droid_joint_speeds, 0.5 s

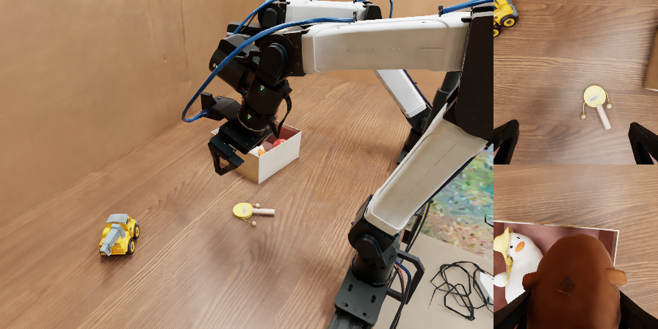R joints 28 133 135 -84 10 34, 439 -49 163, 20 -9 -98, -10 -99 7, 56. L joints 2 74 64 -56 0 0, 298 258 190, 41 1 -91, 2 -100 0, 91. Camera -2 675 541, 44 -68 -58, -84 -54 0

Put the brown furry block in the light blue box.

[-0.02, 0.22, 0.00, 0.03, -0.01, -0.12, 0.83, 0.00, 0.00, 0.00, 0.00, 0.00, 0.00, 0.01]
